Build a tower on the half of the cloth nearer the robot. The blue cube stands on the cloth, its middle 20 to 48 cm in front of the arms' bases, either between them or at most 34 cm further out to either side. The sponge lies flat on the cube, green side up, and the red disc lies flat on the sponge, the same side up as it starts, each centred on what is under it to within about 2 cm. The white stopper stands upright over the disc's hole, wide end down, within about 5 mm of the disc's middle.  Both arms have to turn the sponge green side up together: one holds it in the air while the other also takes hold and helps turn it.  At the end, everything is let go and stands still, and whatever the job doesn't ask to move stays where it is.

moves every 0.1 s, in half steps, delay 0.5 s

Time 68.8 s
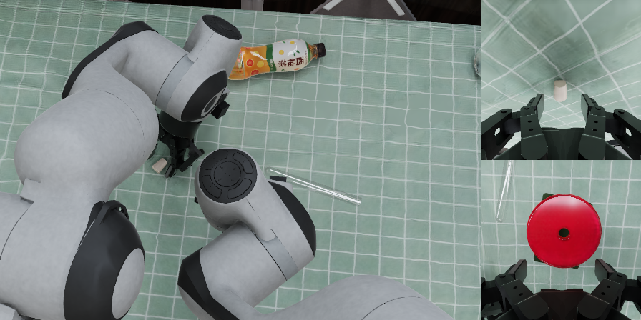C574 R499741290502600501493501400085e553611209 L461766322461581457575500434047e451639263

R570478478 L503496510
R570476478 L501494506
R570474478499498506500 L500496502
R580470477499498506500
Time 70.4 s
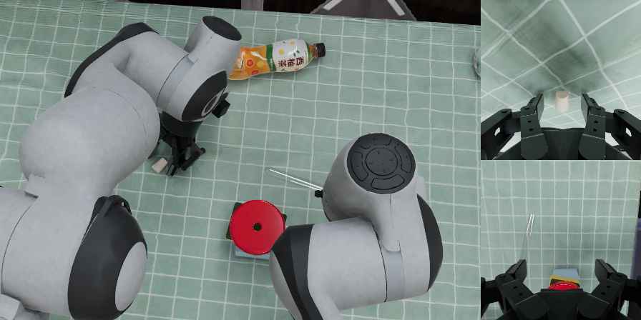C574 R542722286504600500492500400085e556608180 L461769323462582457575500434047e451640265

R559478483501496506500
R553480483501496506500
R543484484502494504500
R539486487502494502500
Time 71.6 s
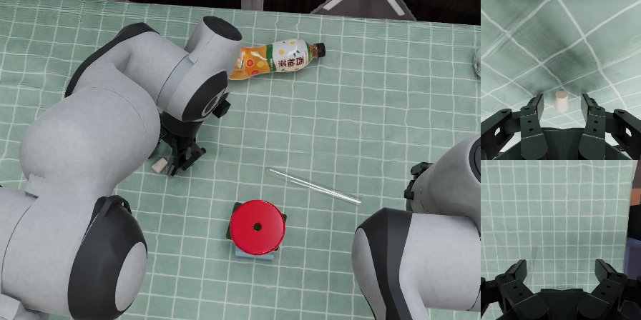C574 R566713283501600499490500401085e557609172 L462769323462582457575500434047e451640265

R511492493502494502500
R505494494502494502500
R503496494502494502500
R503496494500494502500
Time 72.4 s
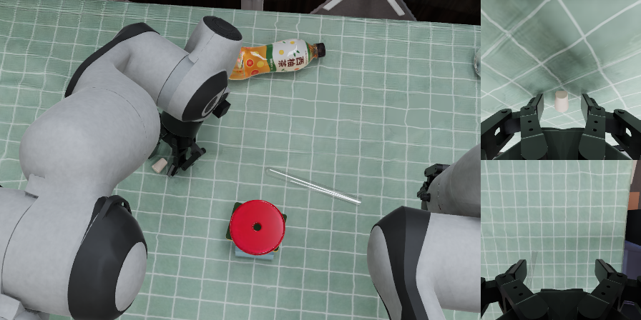C574 R570712283501600499490500400085e557609171 L462769323462582457575500434047e451640265

R494502497
R492502499
R492502499
R492502501
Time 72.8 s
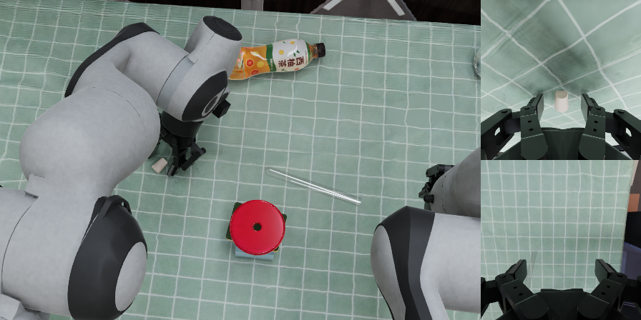C574 R571712282501600500493500400085e557609170 L462769323462582457575500434047e451640265

R492500501
R494500503
R494500503
R496500502
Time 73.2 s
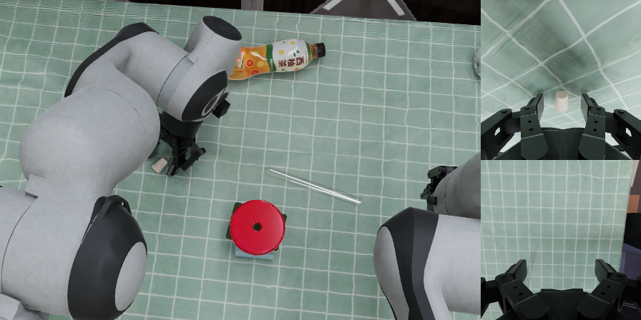C574 R571712282501600499493499400085e557609170 L462769323462582457575500434047e451640265

hold
hold
hold
hold
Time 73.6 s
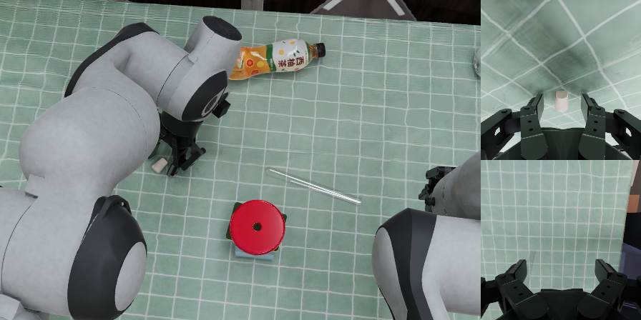C574 R570712282500600499494499400085e557609170 L462769323462582457575500434047e451640265

L500498500500500500460
L500498500500500500460
L500500500500500500460
L500500500500500500470
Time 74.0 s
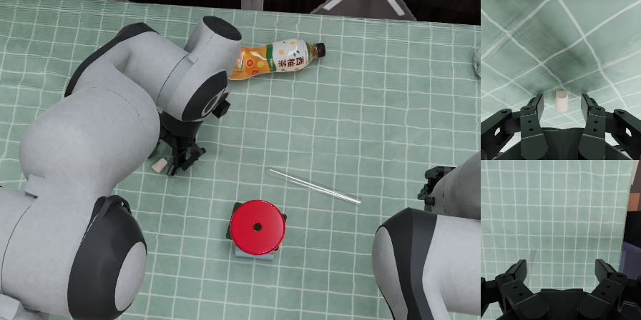C574 R570712282500600499493499400085e557609170 L462769323462582457575500434047e451640265

L500500500500500500484
L500500500500500500487
L500500500500500500487
L500500500500500500487
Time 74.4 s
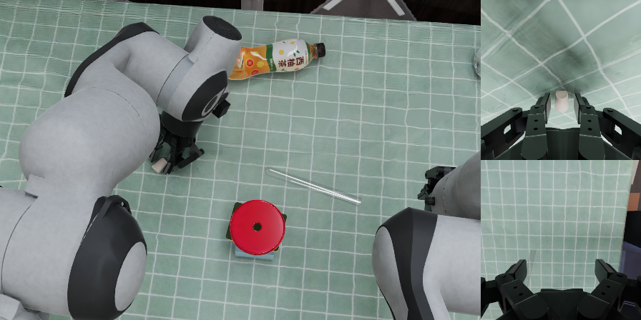C574 R570712282500600499493499400085e557609170 L462769323462582457575500434016e451640265

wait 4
L500488498
L500478498
L507456493503502494490
L513438489507504487490
L522418478512506477490
L529404463518508470490
L534404449523510462490
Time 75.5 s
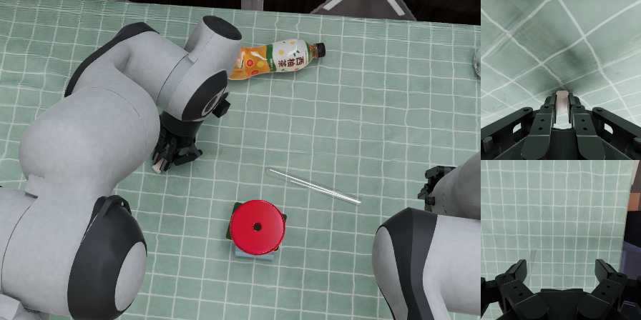C574 R570712282500600500493500400085e557609170 L462769323462582457575500434013e450640264

L535410437526512458490
L534418429528512457490
L532428425528512457490
L530436425528512457490
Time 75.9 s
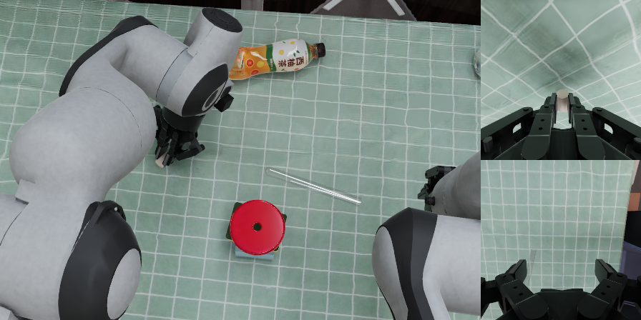C574 R570712282500600500493500400085e557609170 L465762325467586461572496431013e449635260

L530442427528512457490
L528446429528512457490
L526450432529510459490
L524454434531510461490
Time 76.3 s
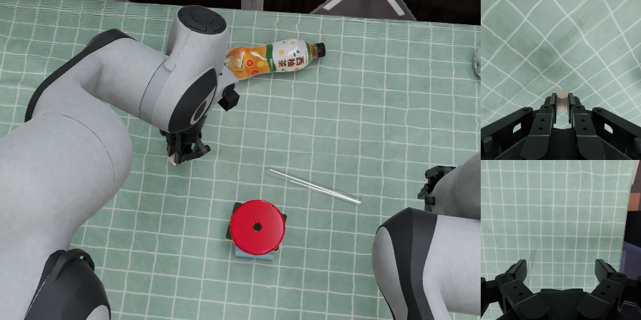C574 R570712282500600500493500400085e557609170 L473750321485595473566489425013e446622246

L525458436531510461490
L523464438531510461490
L521468440531510463490
L521474440531508463490
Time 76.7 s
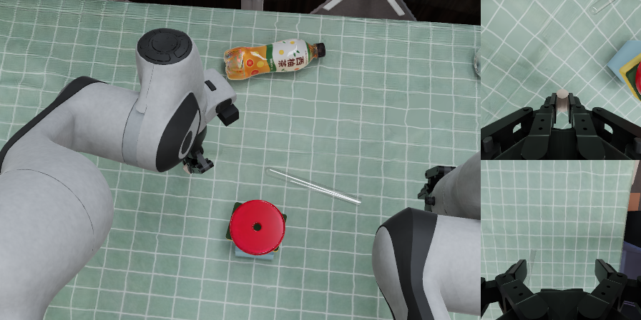C574 R570712282500600500493500400085e557609170 L481742314508598484556483419013e445613231

L521476442531508465490
L521480442531508465490
L519484444531506463490
L517488444531506463490
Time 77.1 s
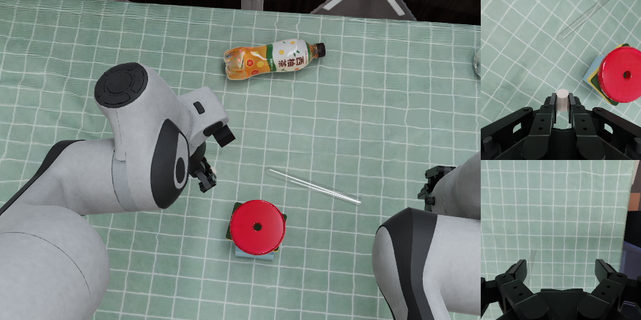C574 R570712282500600500493500400085e557609170 L488736308531595495545481413013e446609218

L515494444529506463490
L517498442527508464490
L519500442527508462490
L517504446525508464490
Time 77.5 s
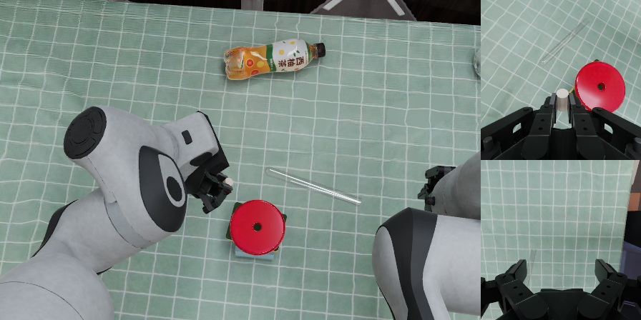C574 R570712282500600500493500400085e557609170 L496733302552586504535484408013e447608210

L514508451521506468490
L506512457516502477490
L503520464511500483490
L499526470507498487490
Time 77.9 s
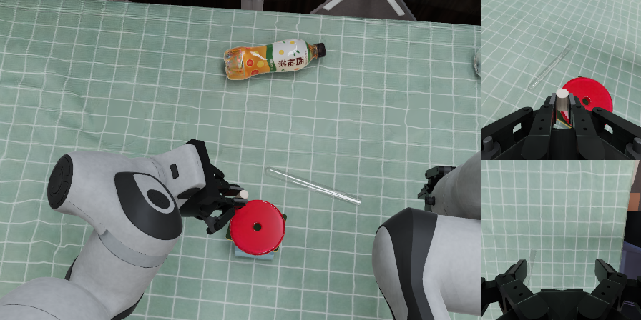C574 R570712282500600500493500400085e557609170 L502733297570571511526491404013e446608207

L498530474505498490490
L498532476503498490490
L494536478501498494490
L492540481502498496490
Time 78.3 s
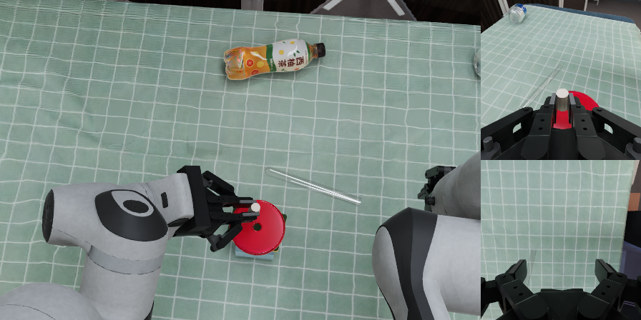C574 R570712282500600500493500400085e557609170 L506732292581557514519497402013e445608207

L490538483
L489532485
L487526487496494500490
L487522489496494500490
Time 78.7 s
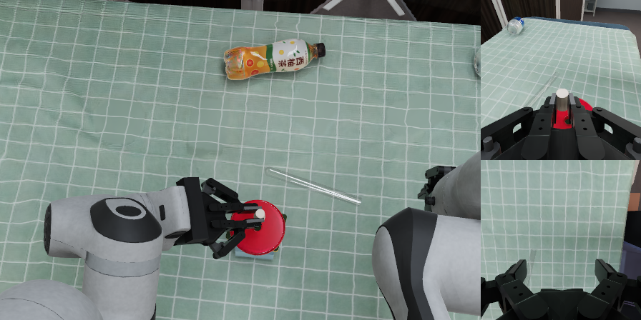C574 R570712282500600500493500400085e557609170 L508733290584552515517500401013e445608210

L487520491498494500490
L487520491498494500490
L489518489498494500490
L493516489
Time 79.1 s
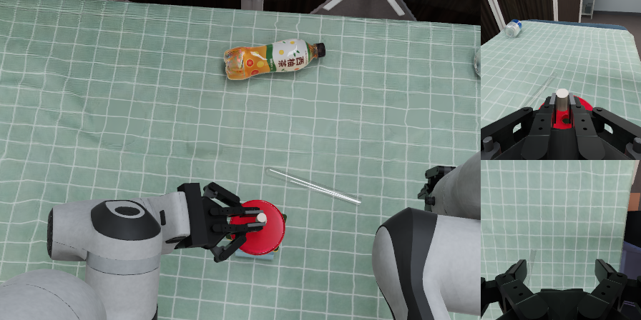C574 R570712282500600500493500400085e557609170 L509735289585550514516501401013e445608212

L495508492
L498502496
hold
hold
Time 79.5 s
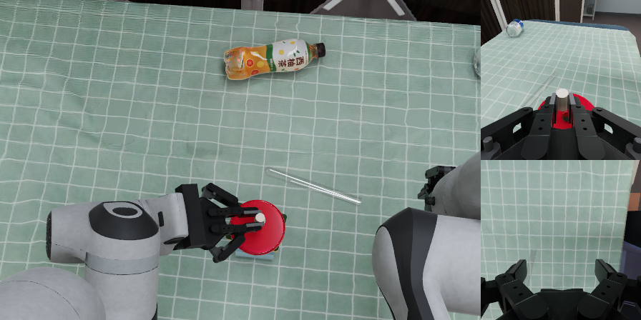C574 R570712282500600500493500400085e557609170 L507737289585550516518500402013e445608213

hold
hold
hold
hold
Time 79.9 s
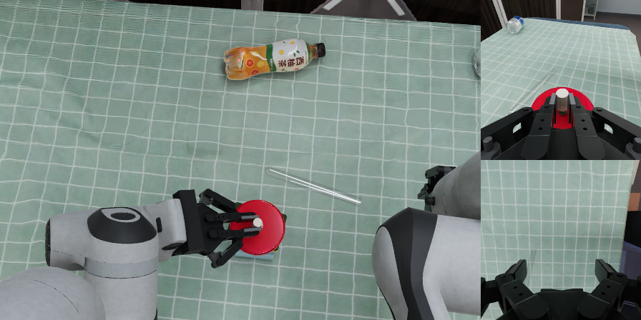C574 R570712282500600500493500400085e557609170 L507738288585550517519500402013e445608214

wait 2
L502496502
L502498500
L502502500
L502506500
L502510498
L502512498
L502514496
L502516496
L500518496
L500520496
L499522494
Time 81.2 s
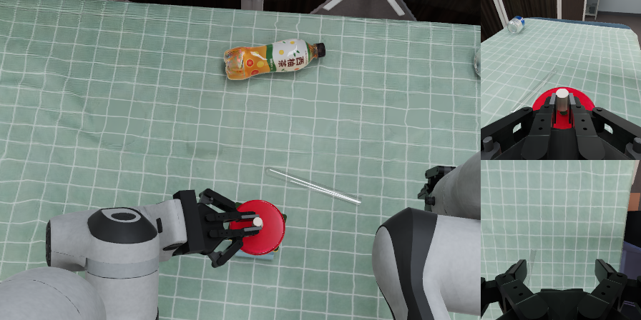C574 R570712282500600500493500400085e557609170 L507738288585550517519501402013e445608214

L501524494
L502524496
L502522496
L502520496
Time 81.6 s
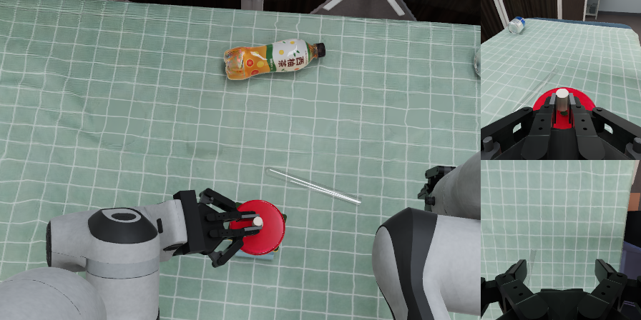C574 R570712282500600500493500400085e557609170 L507738288585550518520501402013e445608214

L502516496
L502516498
L502514498
L502510500
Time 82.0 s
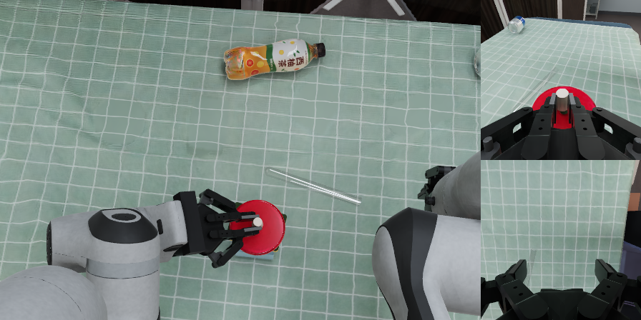C574 R570712282500600500493500400085e557609170 L507739288585550518520501402013e445609215

L502506502
L503500506
L503496506
L503496506
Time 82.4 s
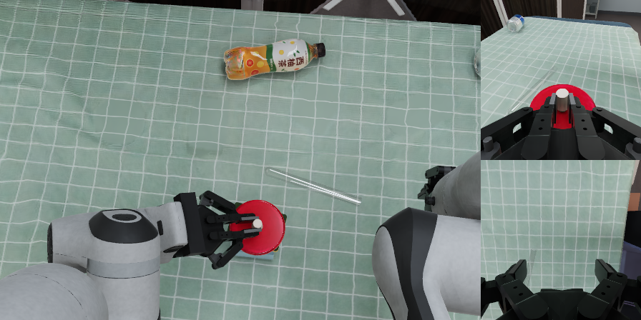C574 R570712282500600500493500400085e557609170 L507741287585550517519501402013e445609216

L500496504
hold
hold
hold
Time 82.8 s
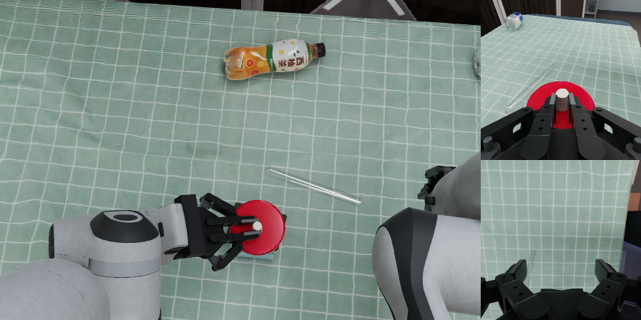C574 R570712282500600500493500400085e557609170 L507742287585551517519500402013e446609217

hold
L500500500498500500529
L500500500498500500529
L500500500498500500529
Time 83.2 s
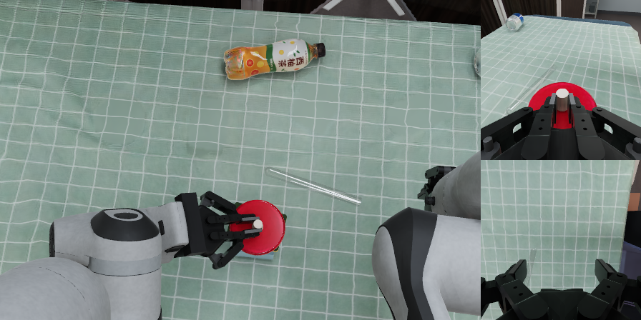C574 R570712282500600500493500400085e557609170 L507741288585550517519500402013e446609217

L500500500498500500519
L500500500498500500507
hold
hold
hold
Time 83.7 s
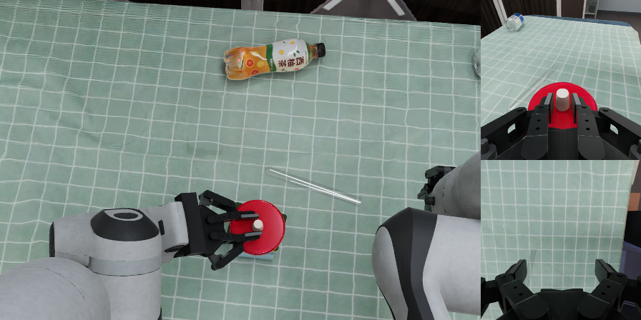C574 R570712282500600500493500400085e557609170 L507741288585550517519500402029e446609217

hold
hold
hold
hold
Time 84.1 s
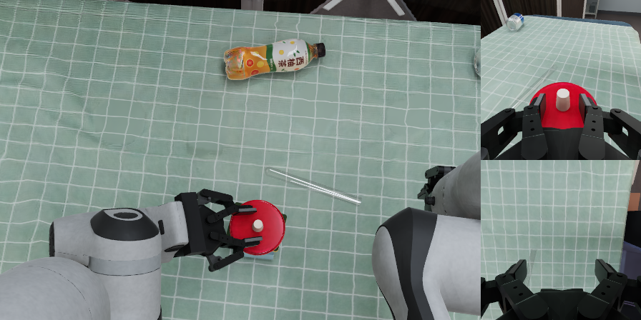C574 R570712282500600500493500400085e557609170 L507741288585550517519500402042e446609217

L494494497
L490488497
L477474494500502500512
L467458493502502500512
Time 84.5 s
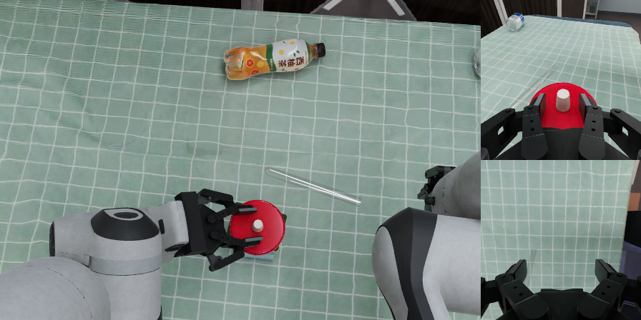C574 R570712282500600500493500400085e557609170 L507741288585550517520499402042e446609217

L457430492502500500538
L449404488504498500528
L450384482506498499530
L454376474506498499518
L463394467506498499507
L471414464506498499500
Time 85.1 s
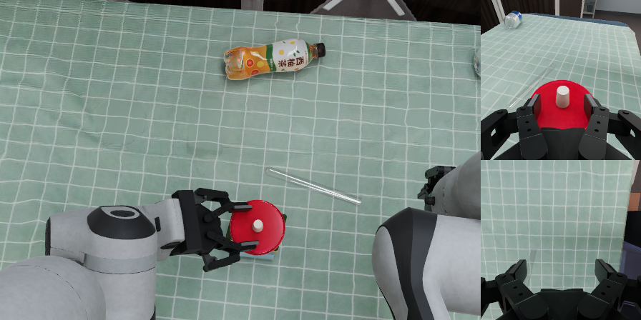C574 R570712282500600500493500400085e557609170 L505740288585551514518497402055e445609214

L481446465
L487470467
L491484471
L492490473
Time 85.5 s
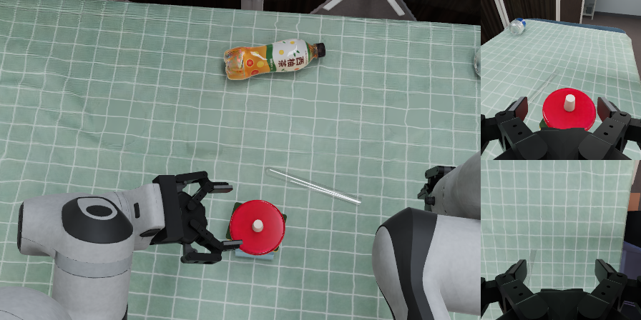C574 R570712282500600500493500400085e557609170 L499726290585551514518498402085e443607203

L492488477
L492488477
L494486480
L495484486
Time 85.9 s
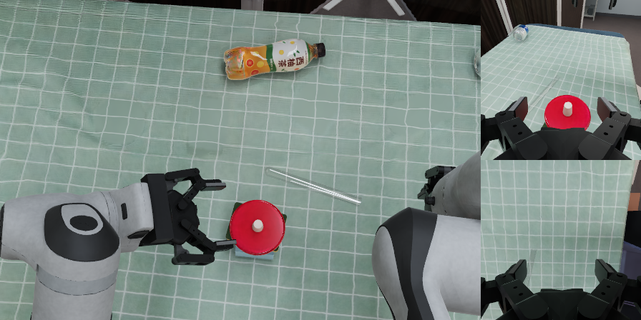C574 R570712282500600500493500400085e557609170 L497721289585551515519499402085e442607193

L499484492
L502488496
L502494500
hold
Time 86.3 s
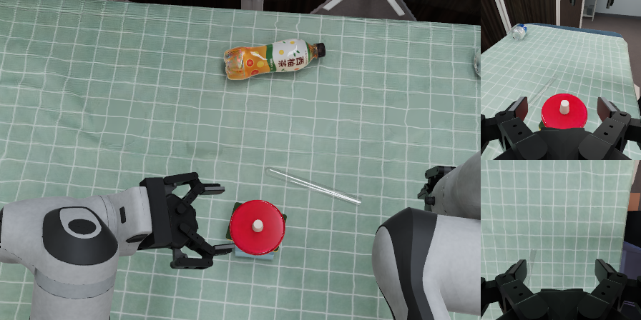C574 R570712282500600500493500400085e557609170 L497721287585551515518498402085e442608191

L502504504
L502506504
L502506504
L500506504
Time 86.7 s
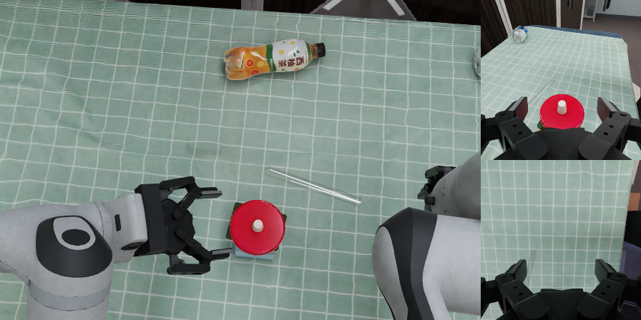C574 R570712282500600500493500400085e557609170 L496719285585550516519500402085e442608187

L500506504
L501506506
L500506504
L500506504
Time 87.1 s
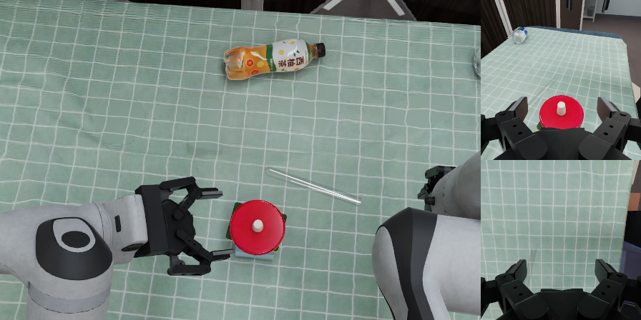C574 R570712282500600500493500400085e557609170 L496719285585550516519500402085e442608187

L500506504
L500506504
L501506506
L501504506
L501502506
L501498506
L503496506
L500498504
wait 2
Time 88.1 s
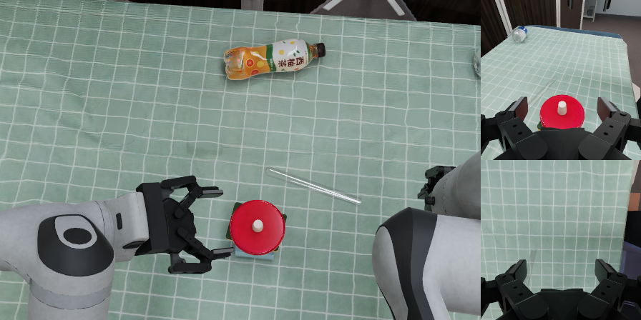C574 R570712282500600500493500400085e557609170 L497719286585551516519500402085e442608188

done
